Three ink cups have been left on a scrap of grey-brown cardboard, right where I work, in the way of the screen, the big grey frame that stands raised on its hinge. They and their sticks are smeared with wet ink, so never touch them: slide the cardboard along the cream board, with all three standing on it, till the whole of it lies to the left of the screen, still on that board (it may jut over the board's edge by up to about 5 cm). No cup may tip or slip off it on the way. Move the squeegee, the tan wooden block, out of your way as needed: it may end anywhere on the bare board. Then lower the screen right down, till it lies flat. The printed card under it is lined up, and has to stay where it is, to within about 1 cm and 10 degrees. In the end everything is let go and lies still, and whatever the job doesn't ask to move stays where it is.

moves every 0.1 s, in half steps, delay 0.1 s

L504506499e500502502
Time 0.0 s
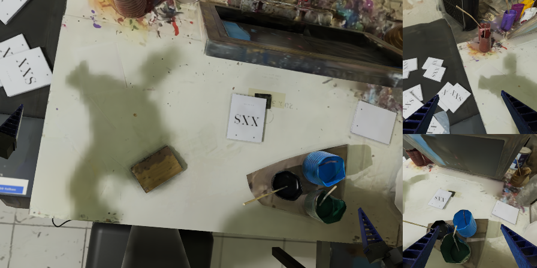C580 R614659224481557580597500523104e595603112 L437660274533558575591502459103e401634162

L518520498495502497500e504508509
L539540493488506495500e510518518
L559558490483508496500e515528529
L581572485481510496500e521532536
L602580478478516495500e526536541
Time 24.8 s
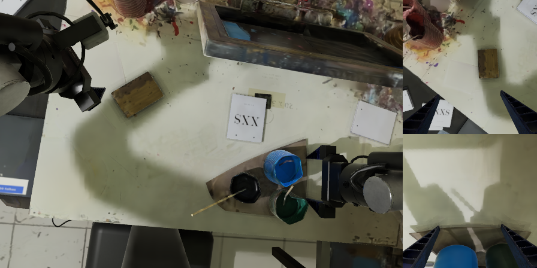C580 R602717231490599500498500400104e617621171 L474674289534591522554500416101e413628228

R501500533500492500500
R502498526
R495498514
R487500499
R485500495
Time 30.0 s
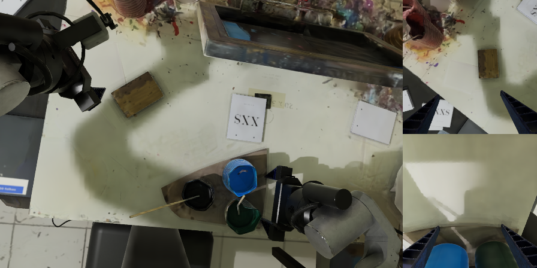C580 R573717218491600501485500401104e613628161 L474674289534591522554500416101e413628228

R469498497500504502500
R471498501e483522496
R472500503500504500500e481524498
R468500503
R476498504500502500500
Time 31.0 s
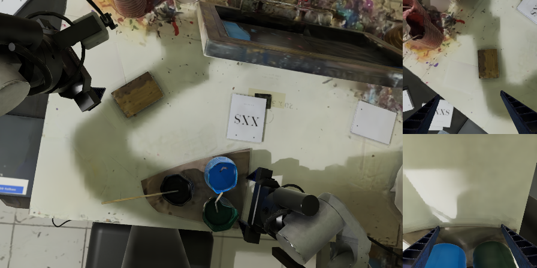C580 R559717217491600501479499402104e606636162 L474674289534591522554500416101e413628228

R479498509
R475500508502502500500
R467498510
R471498507
R481498507500502502500
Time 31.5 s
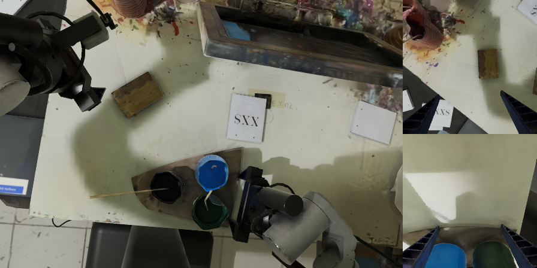C580 R553717218491600502478500403104e603639164 L474674289534591522554500416101e413628228

R483498506e482514502
R481498508e481516505
R479500509
R483500508
R485500506
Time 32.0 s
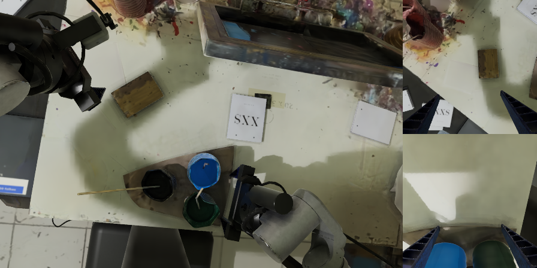C580 R549717219490599502477499403104e599642165 L474674289534591522554500416101e413628228

R487500505502502500500
R487500505
R489498505
R489498507
R491498506
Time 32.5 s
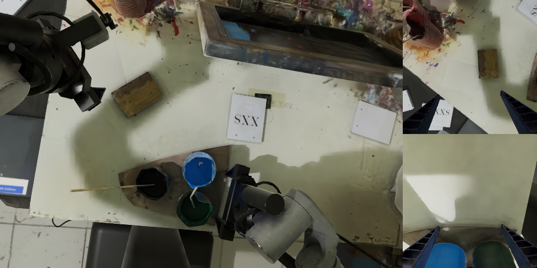C580 R546717219490600502476500403104e597643166 L474674289534591522554500416101e413628228

R489498507
R493500506
R491500506
R493500506
R493500506
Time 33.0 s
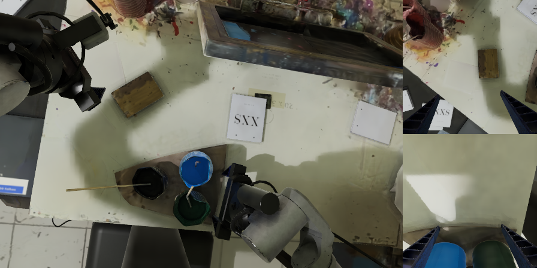C580 R544717220490599503476500403104e596644167 L474674289534591522554500416101e413628228

R493500506
R493500506
R491498506
R493498506
R493500506
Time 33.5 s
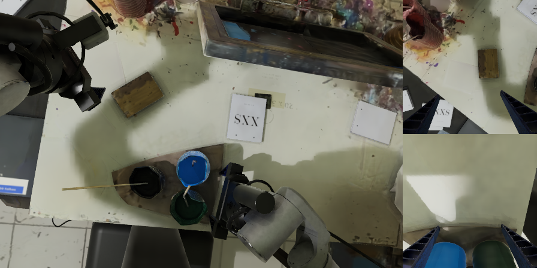C580 R542717220490599502476500403104e595645168 L474674289534591522554500416101e413628228

R493500506500502500500
R495500505e503498514
R497500505e507496513
R503500503
R503500503
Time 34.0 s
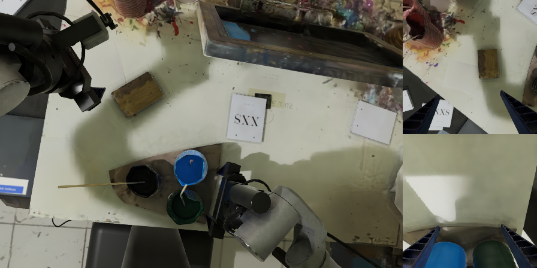C580 R541717221490599502475500403104e595645170 L474674289534591522554500416101e413628228

R503500503
R503500503
R503500503
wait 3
R488500503
R477500507
R467500508
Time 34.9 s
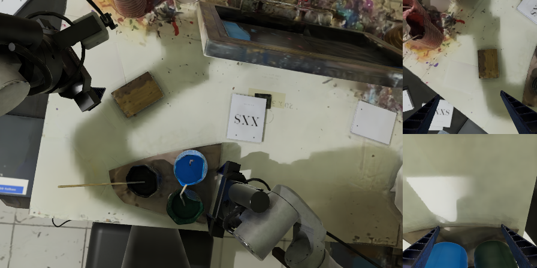C580 R540717222491600503475500403104e594646171 L474674289534591522554500416101e413628228

R467498508
R466498506
R466500506
R476500504
R479500505
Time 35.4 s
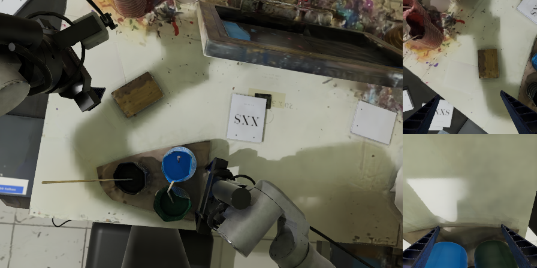C580 R533717223490600503475500403104e589648175 L474674289534591522554500416101e413628228

R473500506e489502523
R465498508e486504526
R465498508
R466498506
R470498505
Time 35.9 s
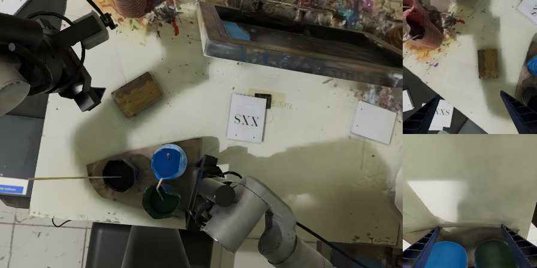C580 R526717225491600503475500403104e585649179 L474674289534591522554500416101e413628228

R470500505
R468500505
R466498506500502500500
R466498506e483502525
R466498506e486500526
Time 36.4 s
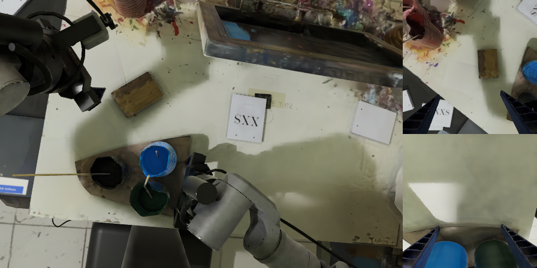C580 R520717227491600503473500404104e580651182 L474674289534591522554500416101e413628228

R466500506500500502500
R476500504
R478498503500502502500
R472498504500504500500
R464498504e484498526
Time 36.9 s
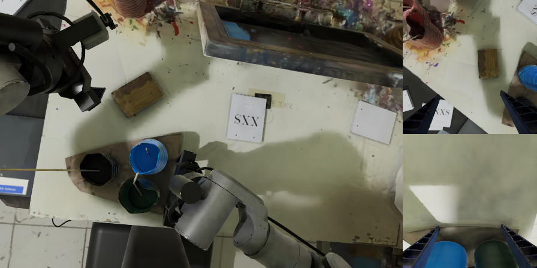C580 R514717228491600503472500404104e577651186 L474674289534591522554500416101e413628228

R466498504500502502500e488494529
R472498504500502502500
R474500504
R478498503500502500500
R480498503
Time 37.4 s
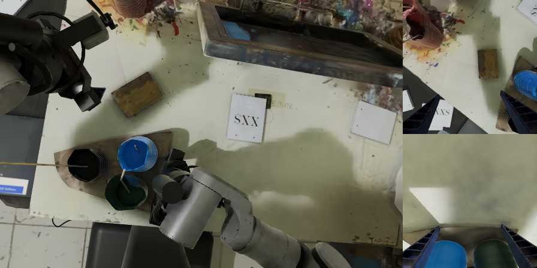C580 R508717229491600503470500405104e573650191 L474674289534591522554500416101e413628228

R480498503500502500500e498492525
R480498503e501488529
R485500506502502500500
R484500504
R482498502
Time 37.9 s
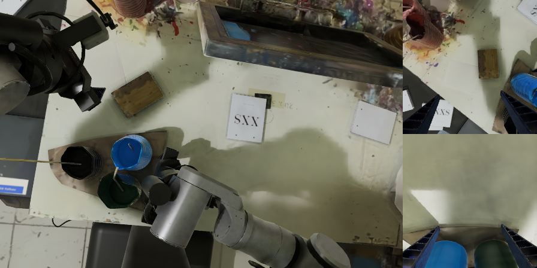C580 R504717230491600503467500405104e572649195 L474674289534591522554500416101e413628228

R486498501e501490520
R486498501500502502500e504488524
R490500502
R490500502
R490500502
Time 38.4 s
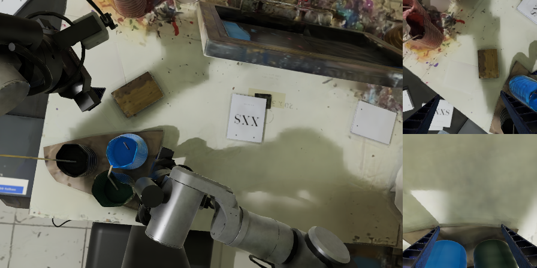C580 R502717230491600503467500406104e571648198 L474674289534591522554500416101e413628228

R488498503
R488498501500502500500e498490519
R488498501e501488522
R490498502
R492500502
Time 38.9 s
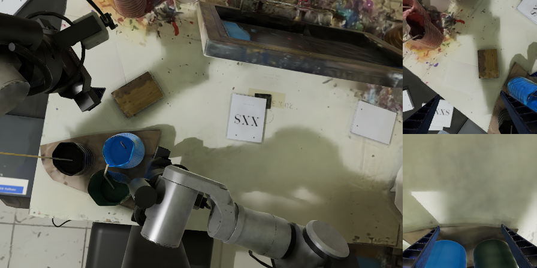C580 R500717230491600503466500406104e570647201 L474674289534591522554500416101e413628228

R490498500
R488498501500502502500
R488498501e499492515
R492498500e501492514
hold
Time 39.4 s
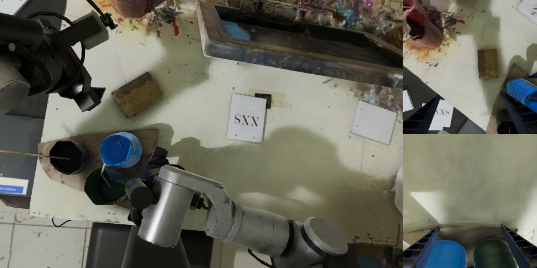C580 R498717231491599504465500406104e571646202 L474674289534591522554500416101e413628228

hold
hold
R522470491
R547440483
R559422505504498499493
R557418526509496496493
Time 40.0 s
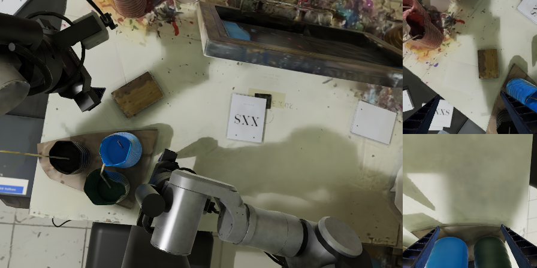C580 R506708229492600504465500406102e577642204 L474674289534591522554500416101e413628228

R559416542513494495490
R560416537511494495493e553448535
R563416541513496495489e556438538
R561414543515494494492
R561416539513494495490
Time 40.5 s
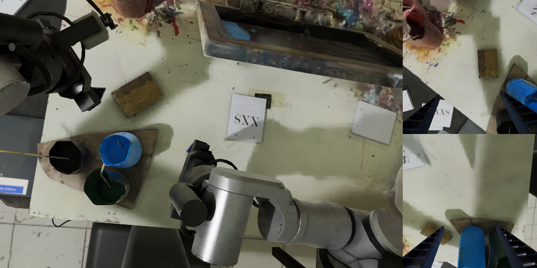C580 R523687238496599514470512405086e590630210 L474674289534591522554500416101e413628228

R561416539513494495493
R561416541513494495490e554420518
R561414541513496495492e557410515
R564414545513496495489
R561416543513494495493
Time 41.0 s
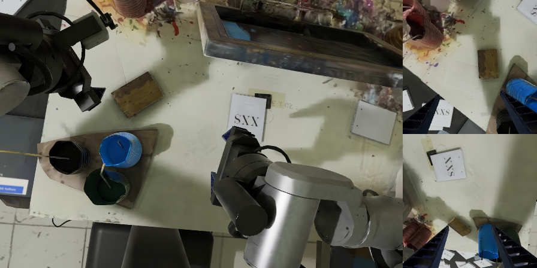C580 R539666248500597523476523405070e603612213 L474674289534591522554500416101e413628228

R559418548513496495490
R557418550513496495492e540414488
R555422559513496495493e536410487
R557424567513496493500
R549428571511496495500
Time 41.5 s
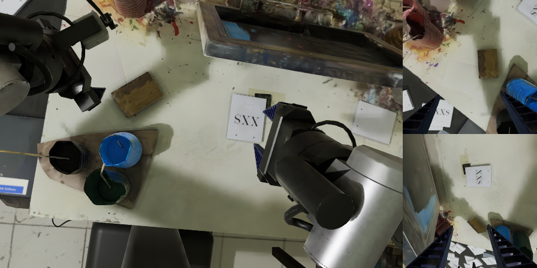C580 R553646261504594534483534407058e611595211 L474674289534591522554500416101e413628228

R546428575511498495500
R543434578511498495500e500448502
R542436583509498496500e497448505
R528462549505500497500
R508488515
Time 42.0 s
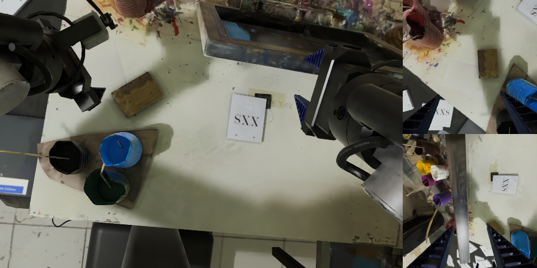C580 R563630279506591542487542410058e612585211 L474674289534591522554500416101e413628228

hold
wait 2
R499510506
R501522512
R501530514
R503530514
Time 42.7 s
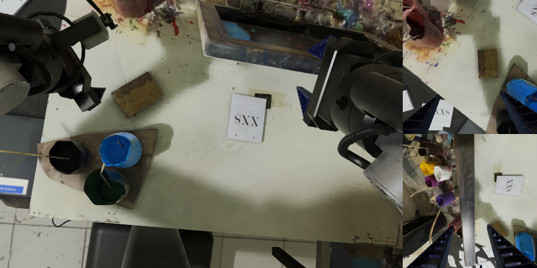C580 R563633281506590542487543410058e611585212 L474674289534591522554500416101e413628228

R503528514e500500500
R503528514e500500500
R506526515
R502518510
R498518490
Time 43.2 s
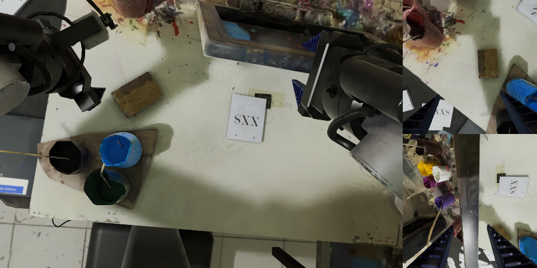C580 R564639285506591542487542410058e611587212 L474674289534591522554500416101e413628228

R497516480498502500500
R498518474
R497516472
R497518470496500501500
R497520470
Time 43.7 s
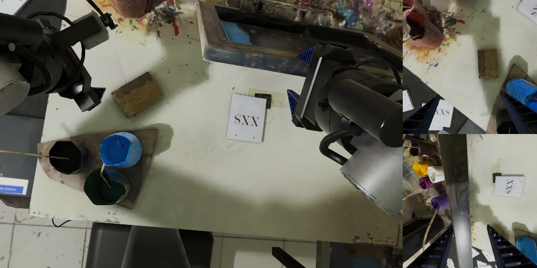C580 R563642280506591542486542410058e613588210 L474674289534591522554500416101e413628228

R497520468
R498518474
R498518476496498499500
R497520472
R497524468494500499500
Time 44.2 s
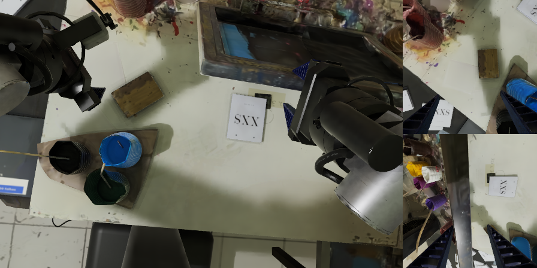C580 R562645274506591541486541410058e614589207 L474674289534591522554500416101e413628228

R497524470
R497524470
R497524468496500501500
R497524468
R498520476496498501500
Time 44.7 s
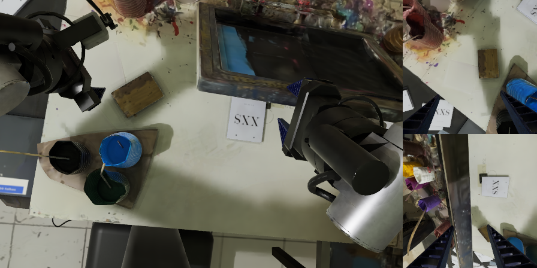C580 R561650268506592539486540409058e616590205 L474674289534591522554500416101e413628228

R498522476
R498524474494500499500
R497528470494500499500
R497528472
R497528470494500501500
